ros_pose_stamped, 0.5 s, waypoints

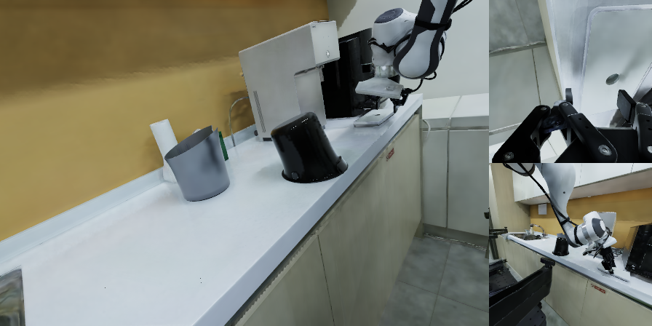R 491 -531 430, 19 -51 -84, 96 -7 26, 55. Camera 190 458 656, 72 -61 -31, -69 -68 -25
pose: {position: {x: 0.4914, y: -0.5314, z: 0.4295}, orientation: {x: 0.724, y: 0.629, z: -0.097, w: 0.266}}
gripper: {position: 0.0554}

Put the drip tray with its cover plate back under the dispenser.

pose: {position: {x: 0.4927, y: -0.5322, z: 0.4052}, orientation: {x: 0.723, y: 0.628, z: -0.094, w: 0.271}}
gripper: {position: 0.0549}
